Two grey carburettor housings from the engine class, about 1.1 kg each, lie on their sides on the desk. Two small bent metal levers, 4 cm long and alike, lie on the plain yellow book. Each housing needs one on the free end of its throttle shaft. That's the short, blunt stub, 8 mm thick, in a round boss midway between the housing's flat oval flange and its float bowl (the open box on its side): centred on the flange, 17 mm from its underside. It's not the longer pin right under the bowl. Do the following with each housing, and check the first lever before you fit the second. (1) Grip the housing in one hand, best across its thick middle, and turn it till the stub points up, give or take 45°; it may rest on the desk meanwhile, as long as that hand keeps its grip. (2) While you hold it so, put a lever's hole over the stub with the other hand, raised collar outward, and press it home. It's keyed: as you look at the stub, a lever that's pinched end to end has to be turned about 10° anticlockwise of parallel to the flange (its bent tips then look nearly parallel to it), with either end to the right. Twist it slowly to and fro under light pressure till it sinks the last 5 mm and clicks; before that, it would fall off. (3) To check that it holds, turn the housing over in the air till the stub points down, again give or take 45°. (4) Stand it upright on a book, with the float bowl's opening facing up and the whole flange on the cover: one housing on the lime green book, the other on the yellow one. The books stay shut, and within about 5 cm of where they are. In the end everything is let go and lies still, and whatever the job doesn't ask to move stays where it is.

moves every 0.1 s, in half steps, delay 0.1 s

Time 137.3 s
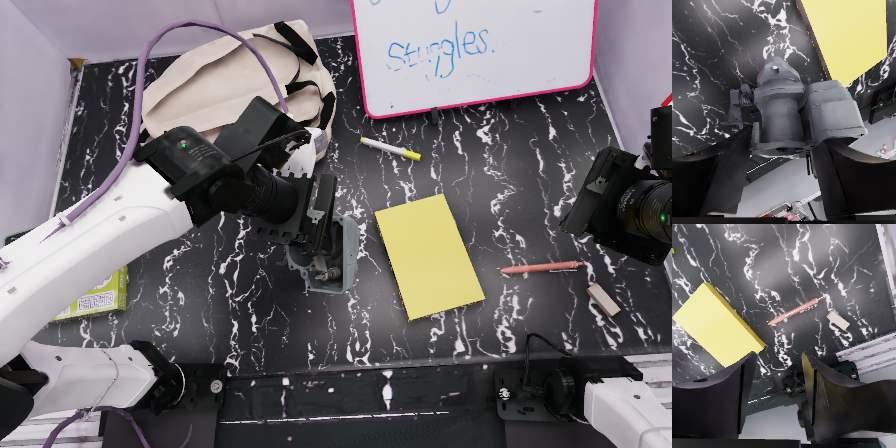C569 R577630299513586549593507463053 L483644299532594515592473470063

R548470522530484480500 L468458528535516547490
R542472521527486484500 L464458527534516549490
R532472523525486486500 L458456531536516549490
R528474522523486488500 L453454533538516551490
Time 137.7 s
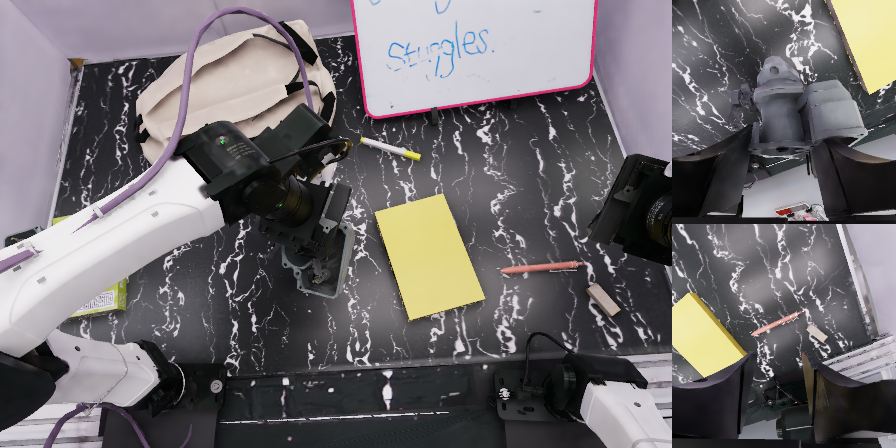C569 R584629299518581555594502467053 L481645300512597521592497461063

R522474524523488490500 L449450532540518553490
R522474524523490492500 L445448534542518555490
R520472524523490492500 L441444536544518560490
R520472522523490492500 L437442537545520562490
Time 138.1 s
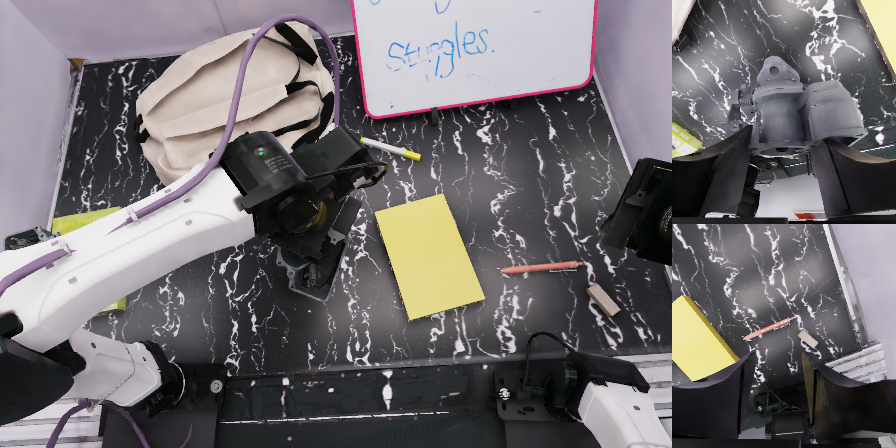C569 R587628299519579559595500470053 L479646299495595530587519455063

R520472522523490490500 L433438539547520566490
R520472522523492490500 L431434541549522568490
R516474523521492492500 L431430543551522570490
R512474523519494493500 L428426545552524574490
